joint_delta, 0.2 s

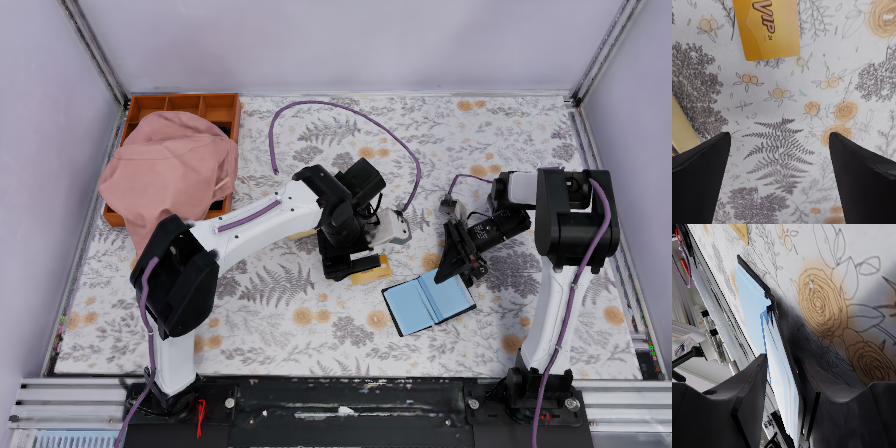R joints -2 124 69 -65 -54 -36, 244 -186 22, -26 82 -51, 17 -48 -86, 24. L joints -48 109 89 -58 10 32, 249 20 97, 3 -25 -97, -99 -14 0, 73. Camera -173 8 964, 50 2 -87, 1 -100 -2

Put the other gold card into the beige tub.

R500499502474496498501 L500489496486484492501
